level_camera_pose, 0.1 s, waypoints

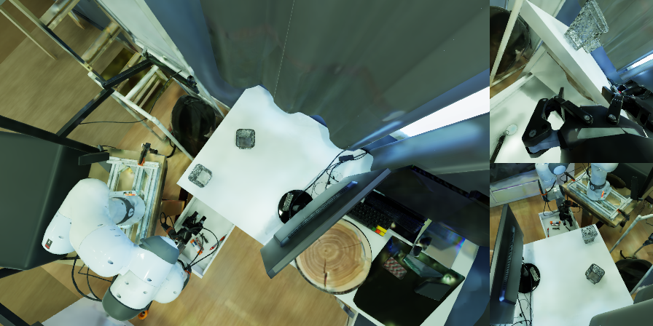R -233 1157 -90, 57 28 77, 64 -74 -20, 88. Camera 1143, 0 99 16, 100 0 0
R442789228557528577564426480088

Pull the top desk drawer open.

R442799226556521580544410493088
